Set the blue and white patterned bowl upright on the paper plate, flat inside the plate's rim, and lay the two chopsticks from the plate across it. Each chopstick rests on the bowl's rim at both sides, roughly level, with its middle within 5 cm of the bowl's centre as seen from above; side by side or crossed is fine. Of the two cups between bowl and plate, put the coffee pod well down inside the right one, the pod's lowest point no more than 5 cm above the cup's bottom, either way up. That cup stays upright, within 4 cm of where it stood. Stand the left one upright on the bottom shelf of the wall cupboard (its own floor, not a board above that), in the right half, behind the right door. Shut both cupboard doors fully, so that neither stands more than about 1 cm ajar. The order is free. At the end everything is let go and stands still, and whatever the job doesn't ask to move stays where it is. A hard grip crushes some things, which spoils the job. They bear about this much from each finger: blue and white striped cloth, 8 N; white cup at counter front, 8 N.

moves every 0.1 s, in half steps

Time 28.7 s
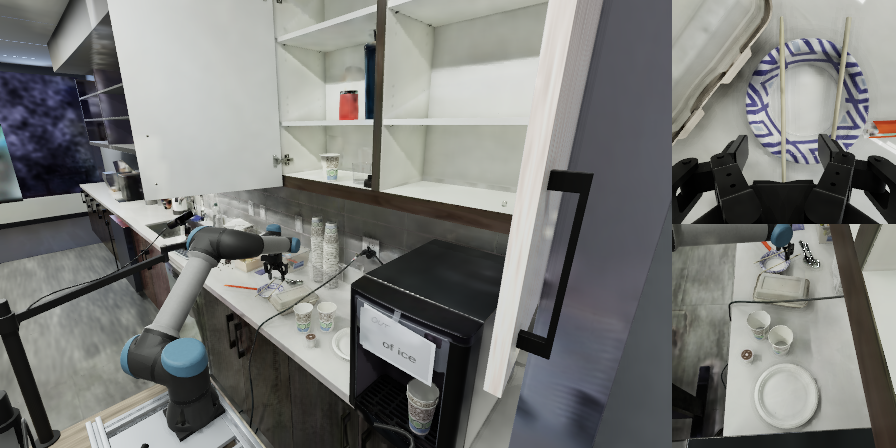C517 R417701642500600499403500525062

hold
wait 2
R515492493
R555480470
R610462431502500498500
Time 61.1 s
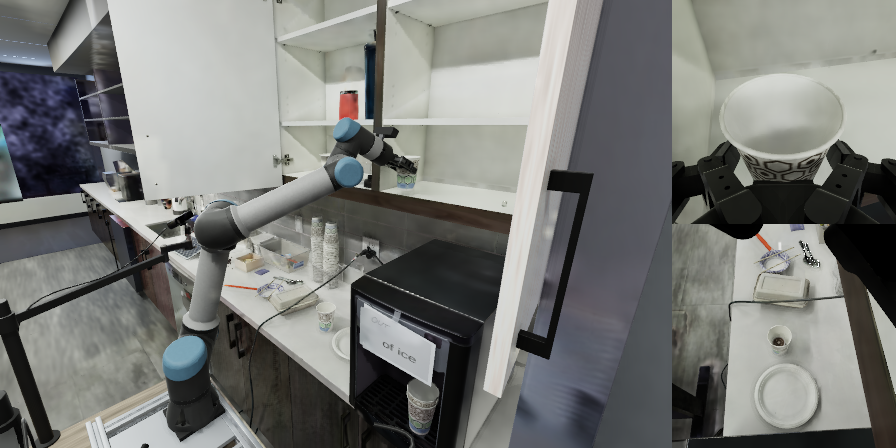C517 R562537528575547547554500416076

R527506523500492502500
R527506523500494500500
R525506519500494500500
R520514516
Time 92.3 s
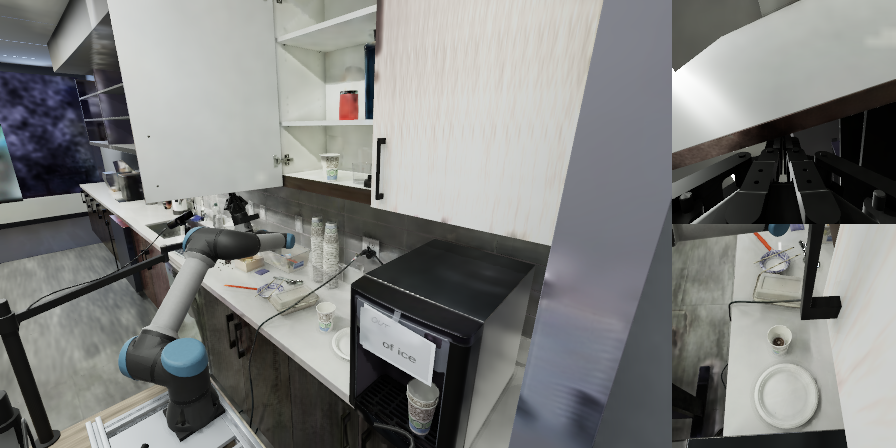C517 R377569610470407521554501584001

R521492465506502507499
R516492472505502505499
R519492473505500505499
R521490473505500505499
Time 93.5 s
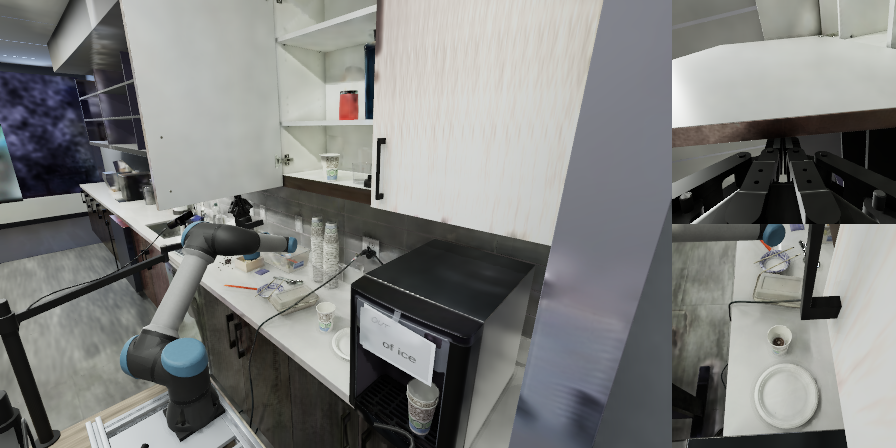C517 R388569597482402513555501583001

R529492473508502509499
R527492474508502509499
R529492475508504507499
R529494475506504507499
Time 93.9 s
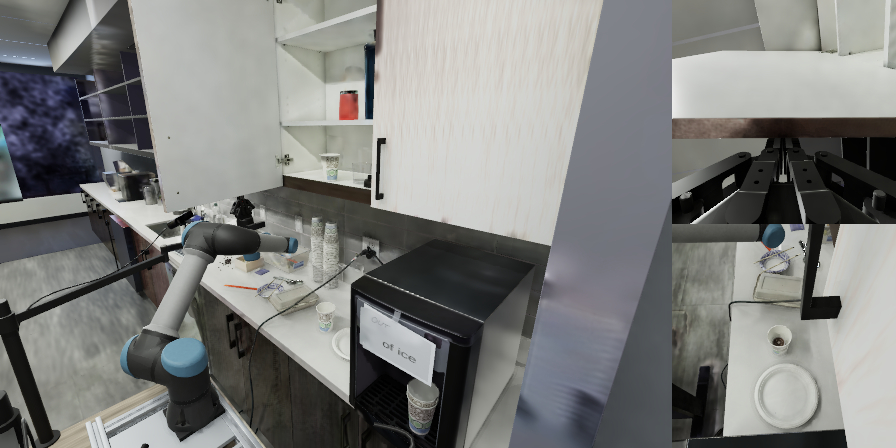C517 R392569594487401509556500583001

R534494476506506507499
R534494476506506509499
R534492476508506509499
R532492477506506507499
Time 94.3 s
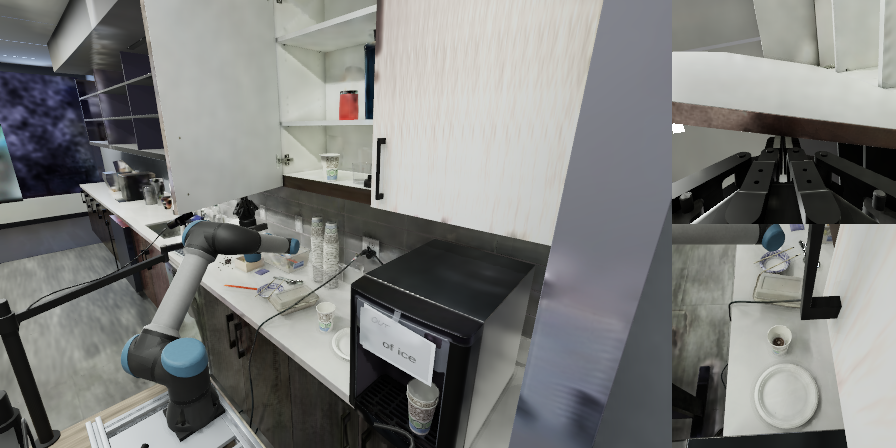C517 R398569590492400506558501581001

R532492479505508505499
R532492479505512503499
R535494480505514503499
R535494480505514503499
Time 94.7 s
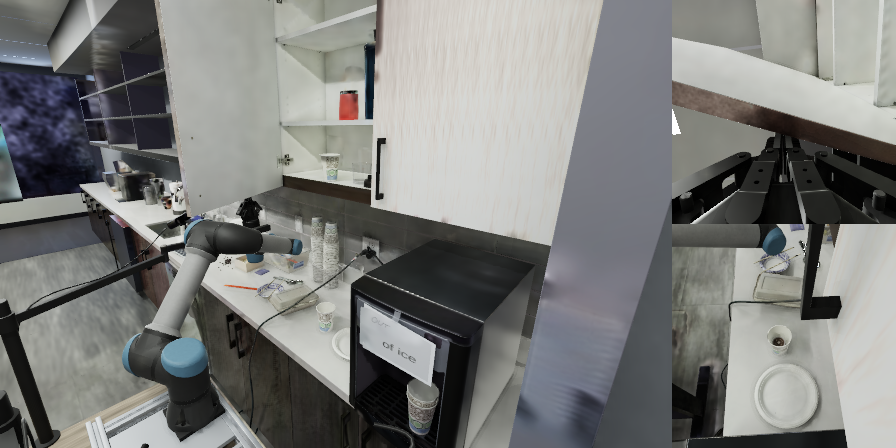C517 R403569588495400505563501577001

R535492480505512505499
R533492481505512505499
R533492481505514503499
R533494483502514500499
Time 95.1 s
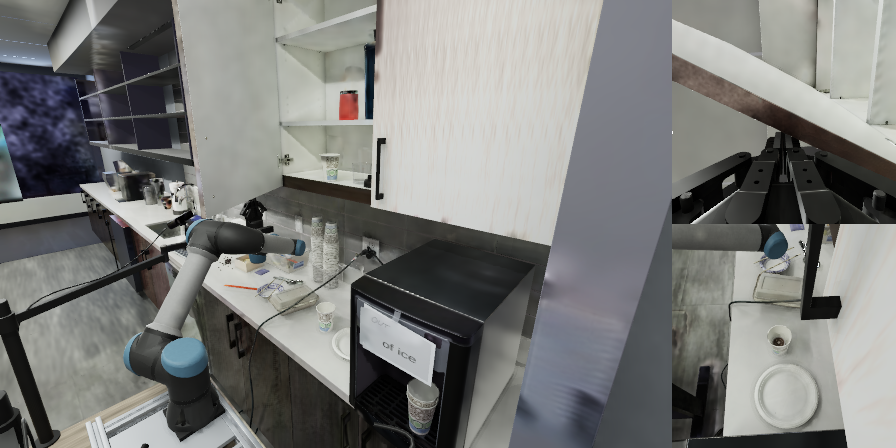C517 R408569586498400503569501572001

R535494484502514500499
R535492484502514500499
R535492484502516500499
R533492485502514500499
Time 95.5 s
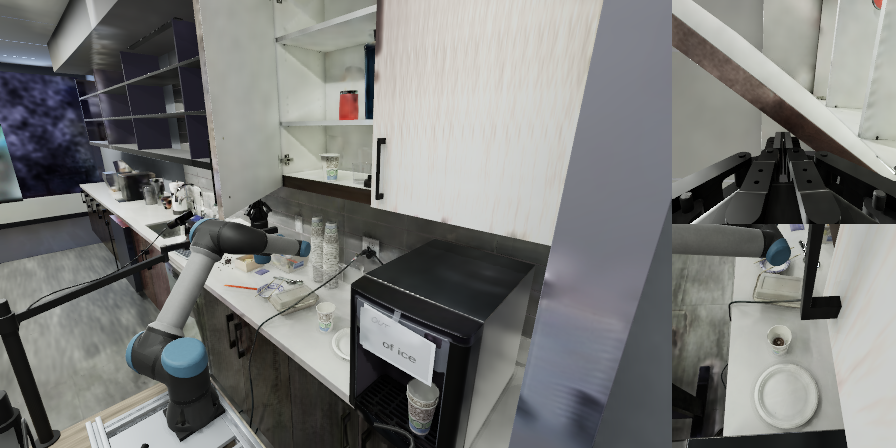C517 R414569584498400503575501566001

R534494487502514500499
R534492488500514500499
R536492488500516498499
R537492490500514498499
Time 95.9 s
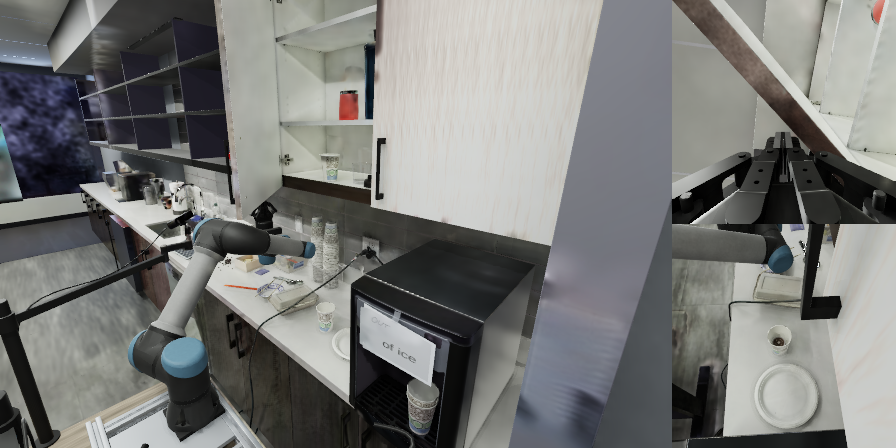C517 R420569583498400504580501560001

R537494490502514498499
R535494490502514500499
R535494492500514500499
R536496496498514498499
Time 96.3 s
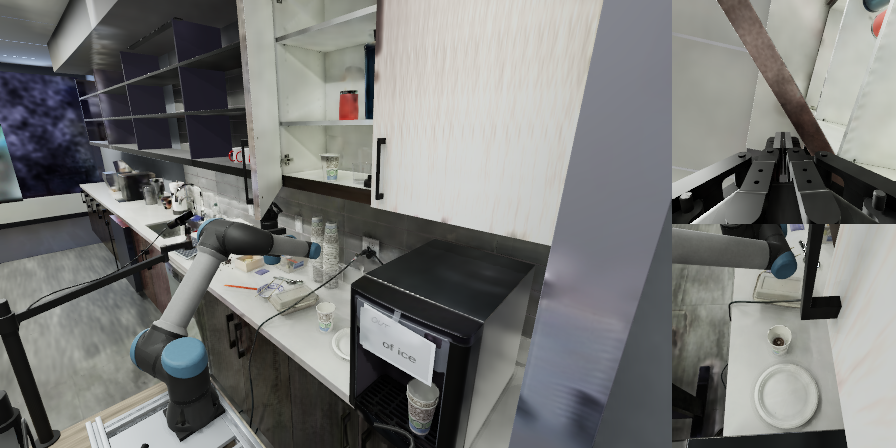C517 R426568582497400505585500553001

R536496498495514497499
R538496498495514497499
R538496496496514499499
R536496496498514498499
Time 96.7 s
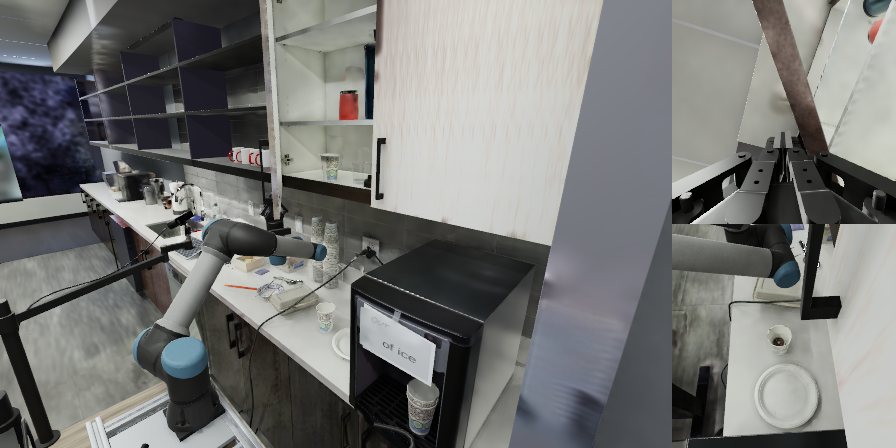C517 R432568582496400508589500546001

R535496499496512499499
R535496501495512497499
R537496502493512497499
R537496502495512497499
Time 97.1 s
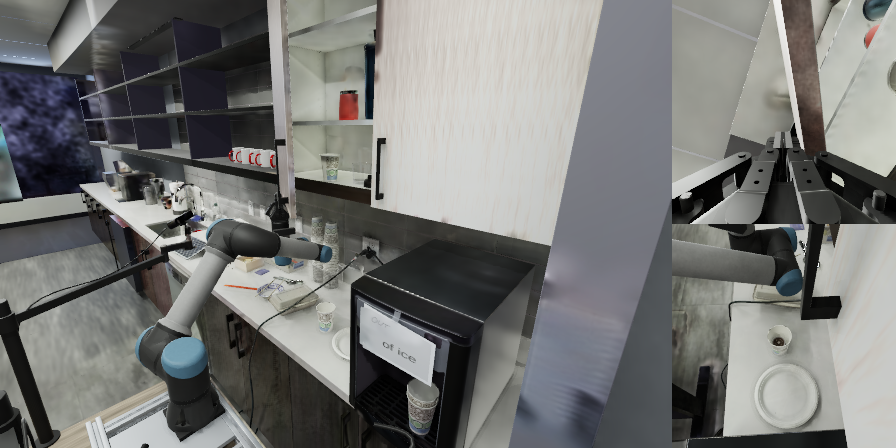C517 R437568583495401511592500540001

R537496502495510497499
R537496502495510497499
R538496504493512497499
R538498506494512499499
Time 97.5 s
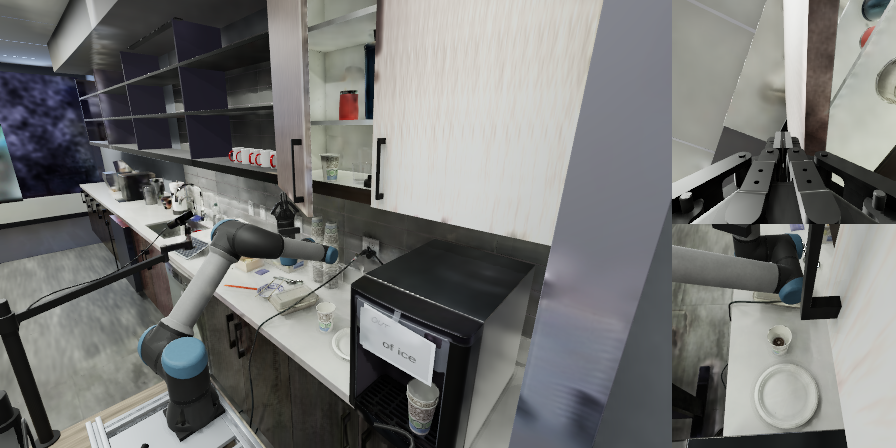C517 R443568584494401515594500534001

R538498506494512499499
R536498507493510497499
R537498508493512497499
R536498507493510497499
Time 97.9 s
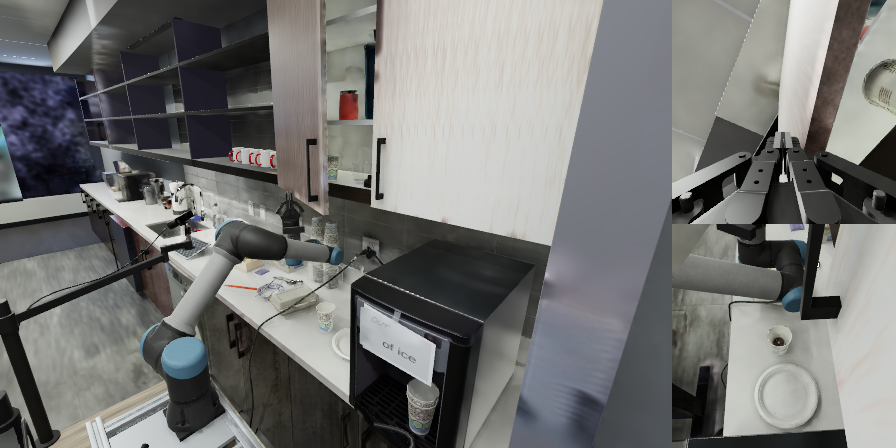C517 R448568586494402520596500529001

R537498508494510499499
R537498508492510500499
R537498512492510500499
R537498510491510498499
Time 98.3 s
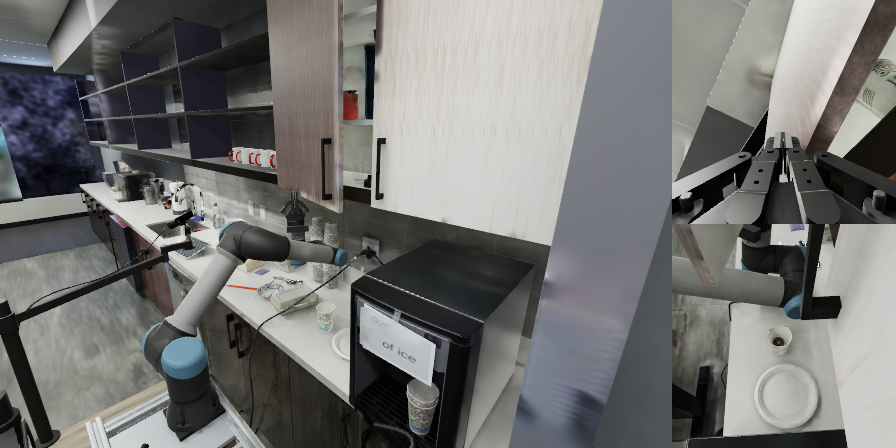C517 R454568588494403525597501523001

R535498511493510497499
R533498509493510497499
R526498507496506499499
R524498507496506501499
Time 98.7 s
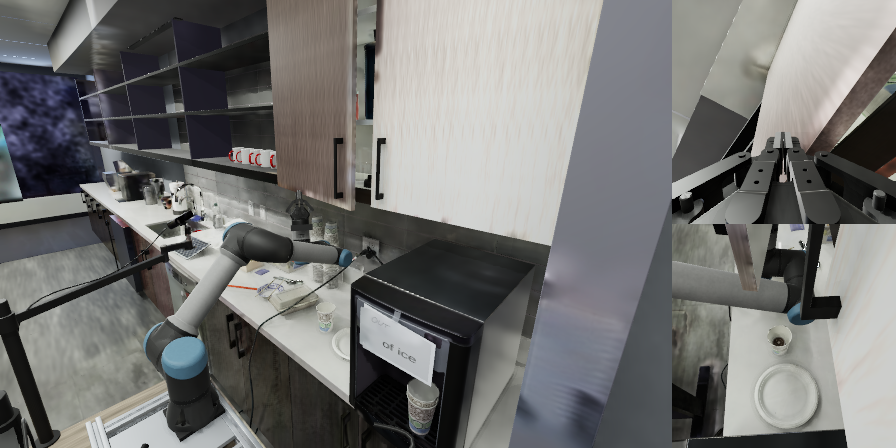C517 R458568590494404529598500519001

R520500508496504501499
R523500509496506499499
R520500508496504499499
R520498508496504499499
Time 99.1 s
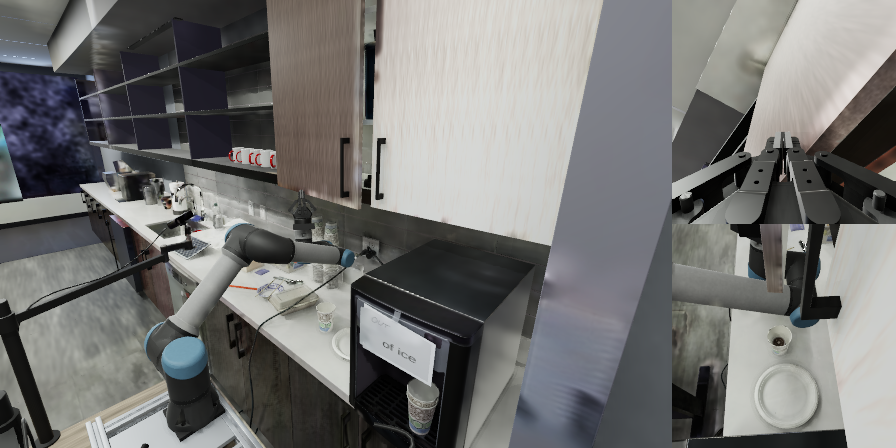C517 R461568592495405531599500517001

R518498506
R517498504496504501499
R515500505
R515500503498504500499
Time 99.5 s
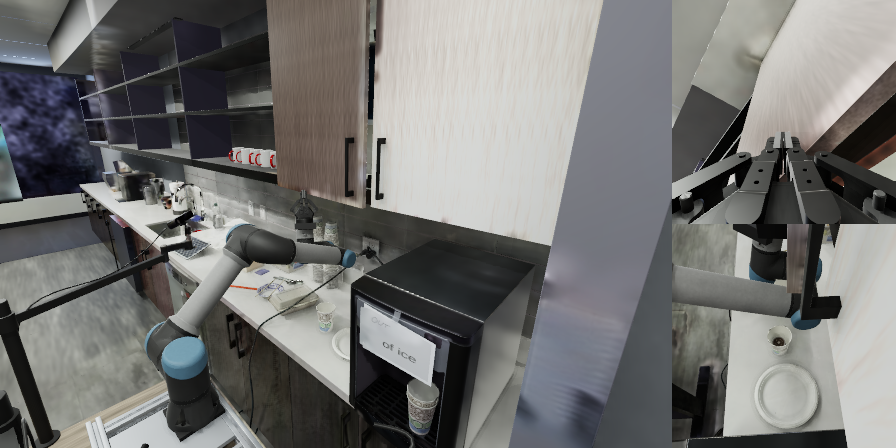C517 R463568593495406533599501515001

R513498503498504498499
R513498503
R513498503
R511498502
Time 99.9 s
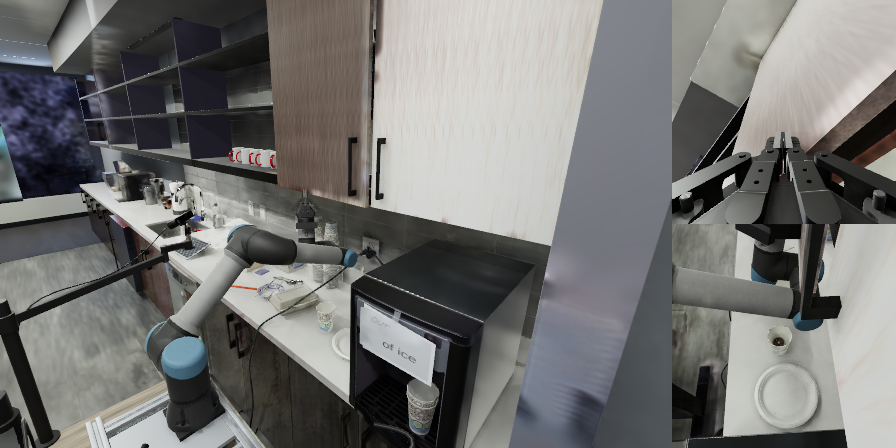C517 R464568594495406534599500514001

R510498500498502500499
R510498500
R511498502
R509496502498502498499
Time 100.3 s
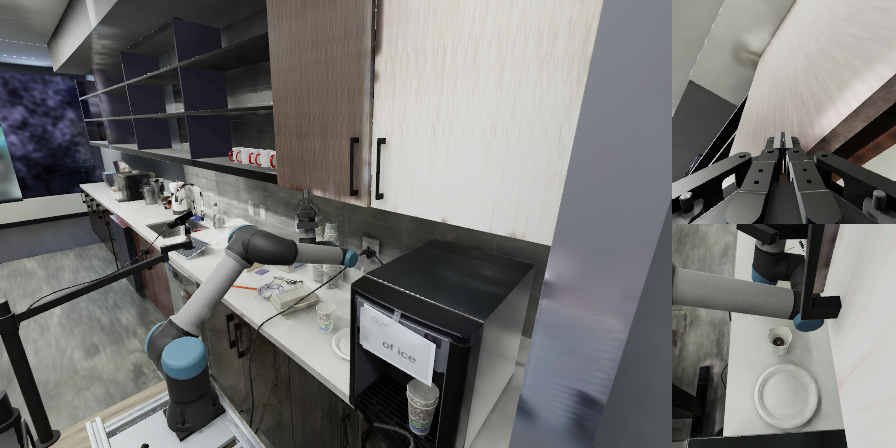C517 R465568595495407535599500514001

R511498502
R508498500
R508498498
R508498500500504500499
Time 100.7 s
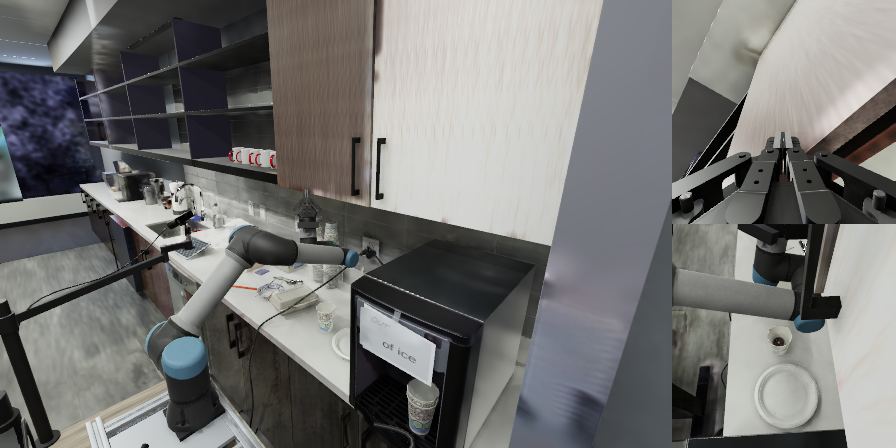C517 R466568595495407536599500513001

R508498500
R511498502
R509498502498502500499
R508498500
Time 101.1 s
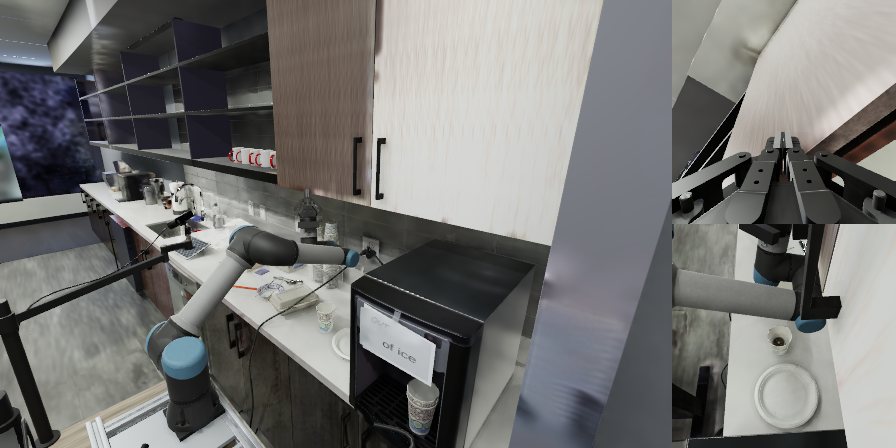C517 R467568596496407537599500512001

R506498499
R503496497
R503496497
R503496497
R503496497
R503496497
R503496497
R503496497
R503496497
R503496497
R503496497
R503496497
R503496497
R493504487
R475516469
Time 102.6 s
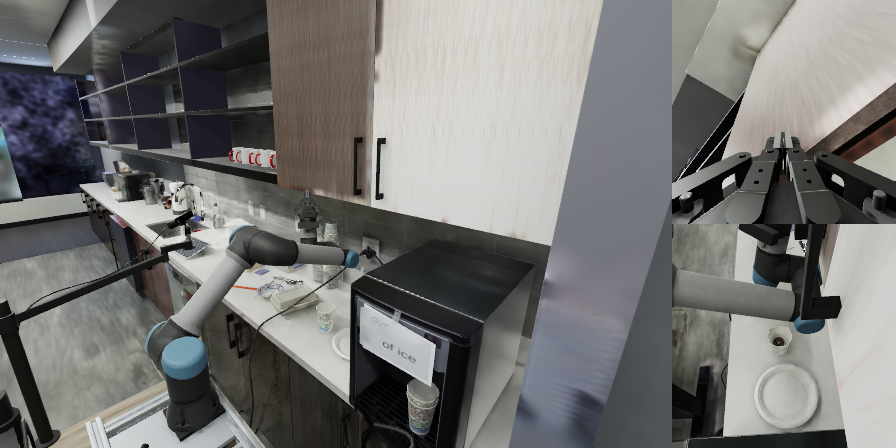C517 R466569595496407537599500512001

R467520460
R477510470
R493500487
R501494496
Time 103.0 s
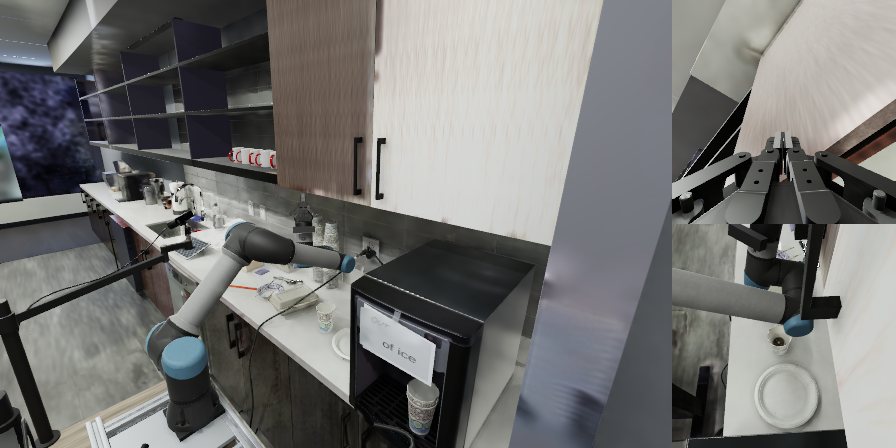C517 R463572591496407537599500512001

R499494496
R499494496
R499496496
R502496498
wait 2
R499500504498498502499
R500508518492492512499
R501520543483486524499
R500536567473478537499
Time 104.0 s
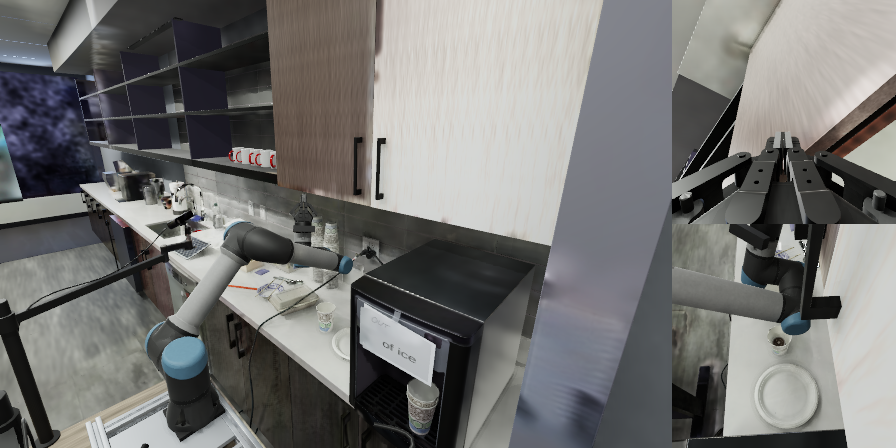C517 R463573595503410543598511516001

R497554591465474546499
R490578606459468558499
R481606619453466565499
R465638624448466573499
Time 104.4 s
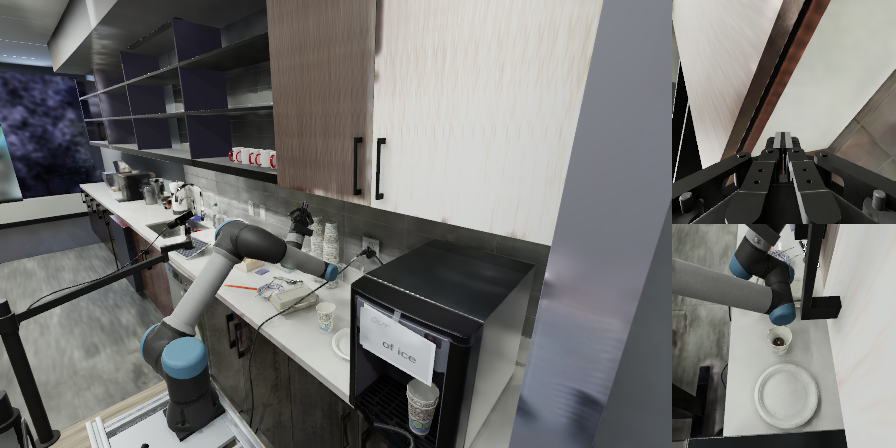C517 R462589615522430568582551526001

R449668624443468578499
R428698614440472581499
R410724595435474579499
R390742569433480578499
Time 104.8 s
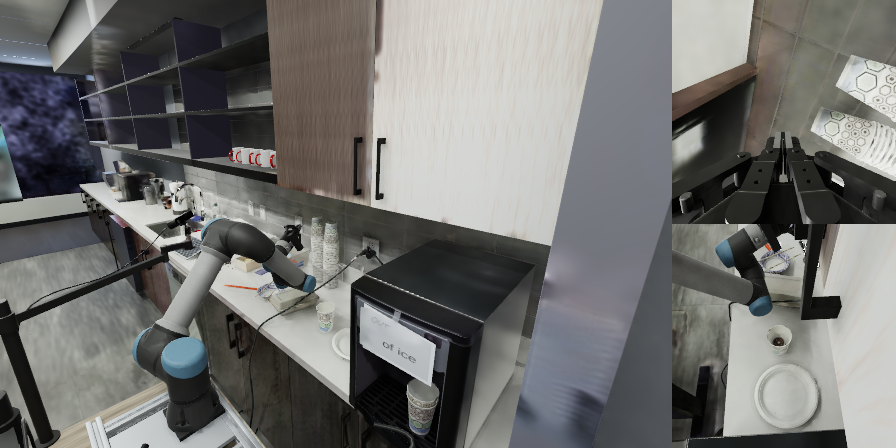C517 R450626634533477592542591508001

R375754539432484574499
R364754507431490570499
R360746475433494561499
R360728448436498553499
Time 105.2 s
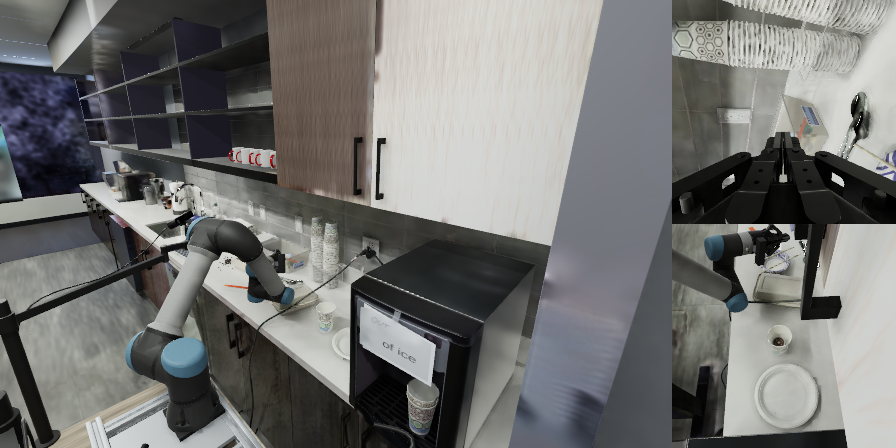C517 R426672634526531591501595467001

R370702430440500544499
R387672420446502536499
R405636422457502528499
R429600436467502519499
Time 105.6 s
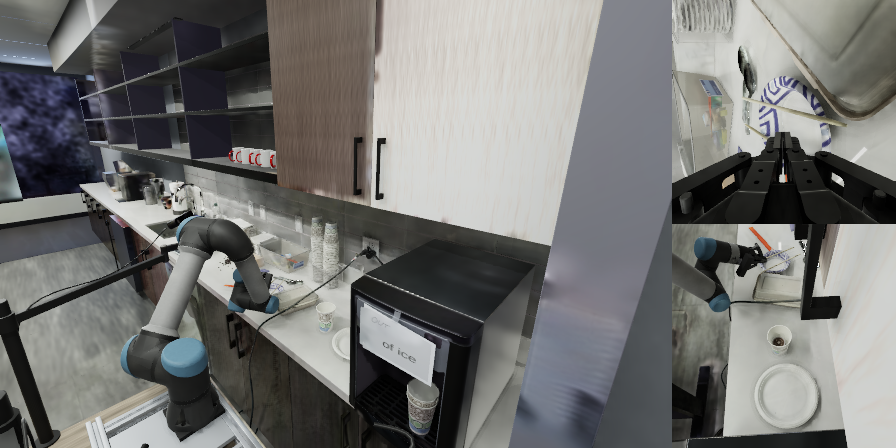C517 R407703621517563576481577439001

R454560459480502511499
R478526482491500504499
R491506496
R494502499
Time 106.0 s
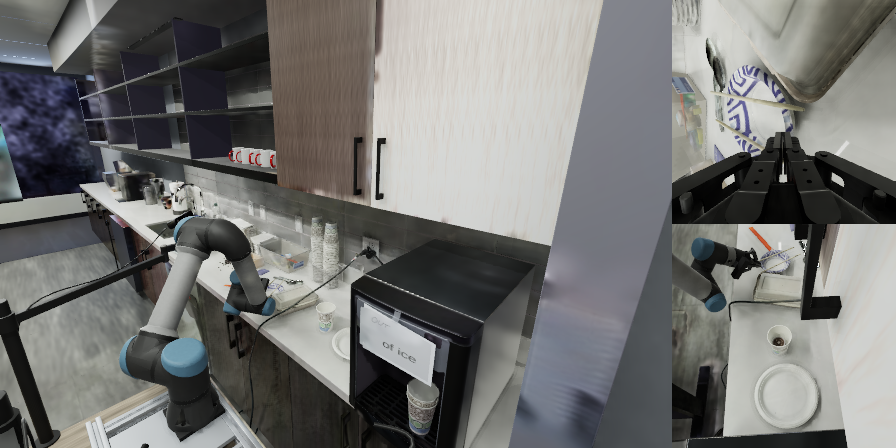C517 R403708617515568571478573435001

R496502499
R496502499
R498502498
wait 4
R500510508500500500518
R501518516500500500518
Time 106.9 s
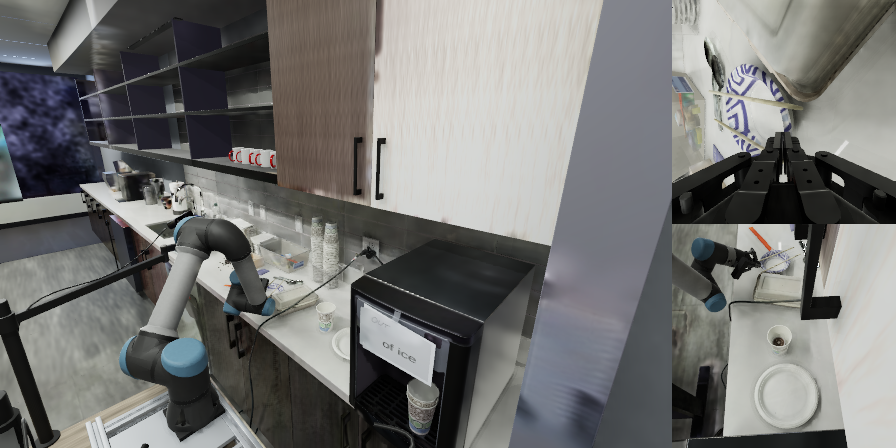C517 R403709618515569571478573435007

R503524524500500500518
R505524523500500500507
R505524523
R504522520
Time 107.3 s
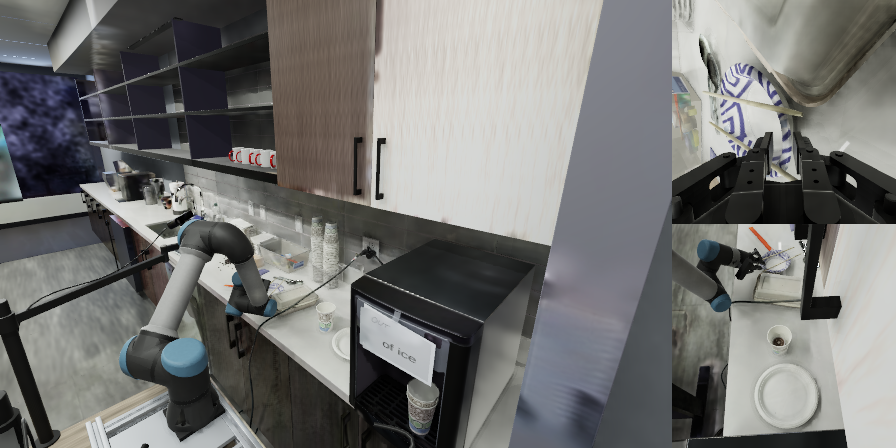C517 R404712622515568571478573435019

R504520520
R504520518
R503518514
R503516512
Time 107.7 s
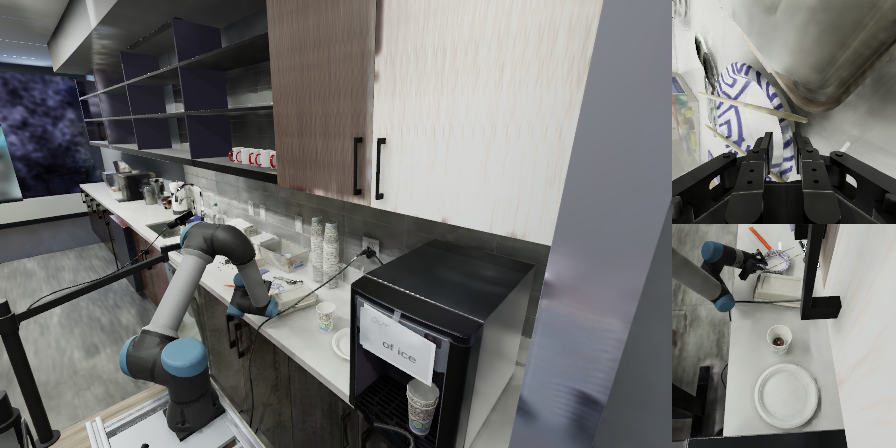C517 R404715625515568571478573435019

R503514512
R503512512
R502510510
R501506506500500500493
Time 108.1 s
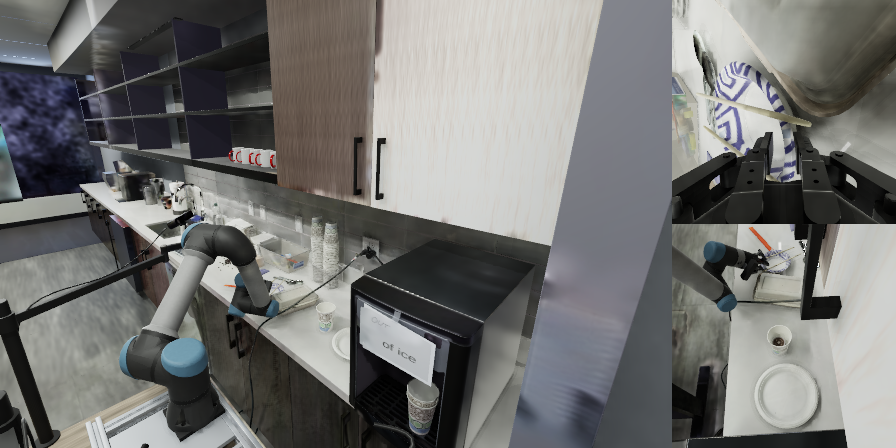C517 R405716626515568572478573435019

R500506502500500500493
R500506500500500500493
R500506500
R500506500504502499500
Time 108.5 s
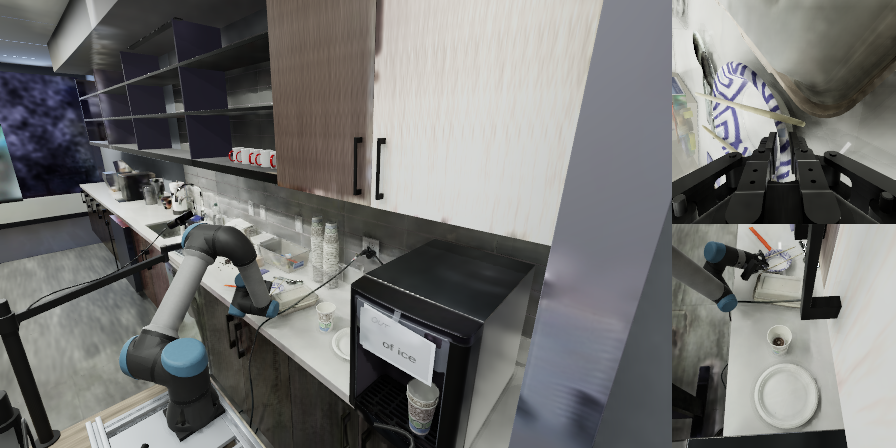C517 R405716627515568572478573435012

R500502500510502498500
R500502498515500495500
R500500498515500495500
R500496498509500496500
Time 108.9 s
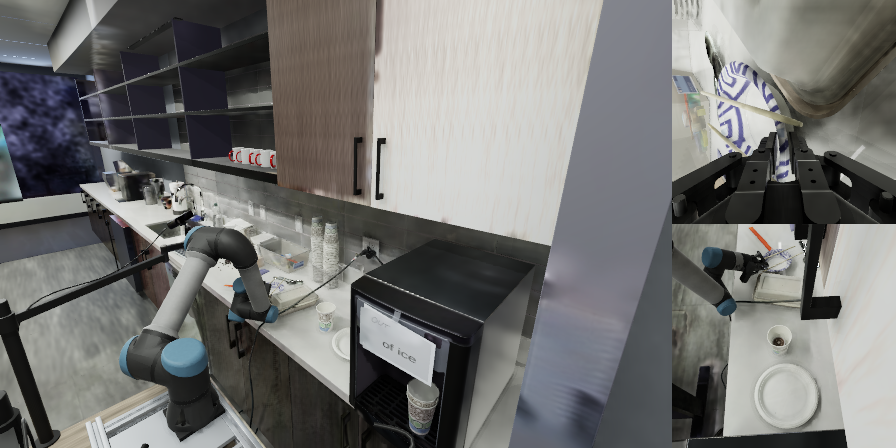C517 R405716627517561577480579442012

R500492498
R500482498
R500472498
R500466500
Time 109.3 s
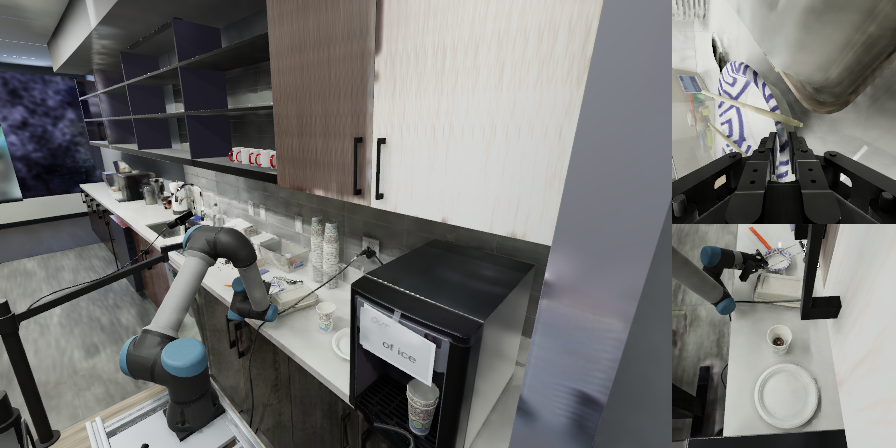C517 R404713626517561577480579442012

R500478500
R500488500
R500496500
R500496500
R500496500
R500496500
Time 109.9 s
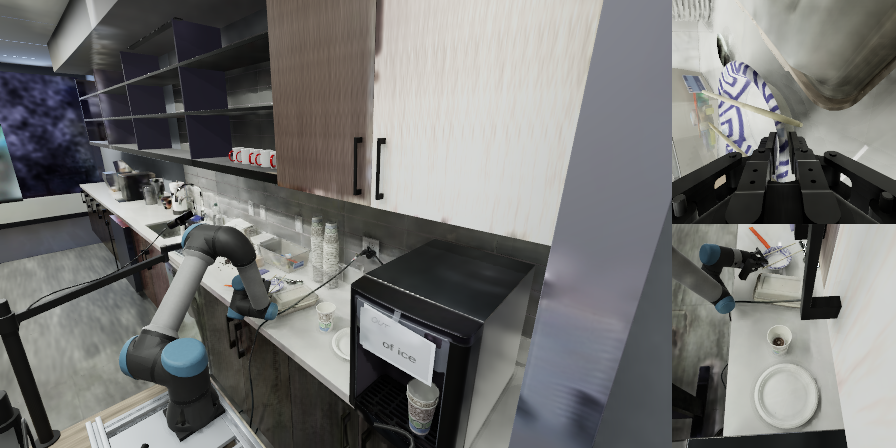C517 R404711626517561577480579442012

hold
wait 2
R503488497
R505476497
R509468494
